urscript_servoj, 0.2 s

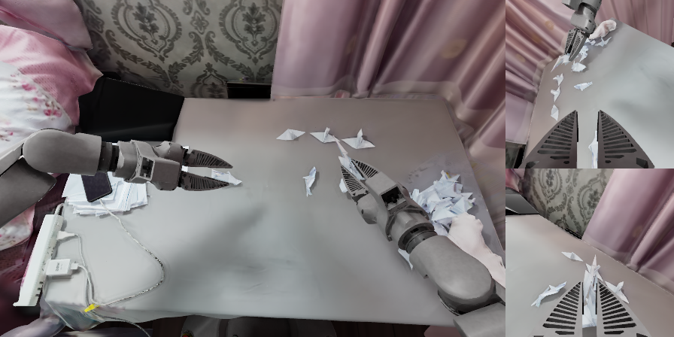R joints -72 -44 3 -133 18 -42 6, 563 -234 122, 85 23 -47, 43 -83 35, 21. L joints 17 62 43 -97 -14 -13 -58, 526 78 149, 19 -77 -62, -84 20 -50, 34. Camera 236 -21 716, 48 5 -88, 3 -100 -4
servoj([-1.2511, -0.7595, 0.0481, -2.3265, 0.3182, -0.7311, 0.1024]) # right
rq_move(210) # right
servoj([0.2907, 1.0817, 0.7419, -1.6942, -0.2491, -0.2249, -1.0074]) # left
rq_move(182) # left

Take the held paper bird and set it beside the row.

servoj([-1.2485, -0.8645, 0.0230, -2.2754, 0.2868, -0.6007, 0.2194]) # right
rq_move(211) # right
servoj([0.2901, 1.0820, 0.7427, -1.6943, -0.2495, -0.2251, -1.0069]) # left
rq_move(178) # left
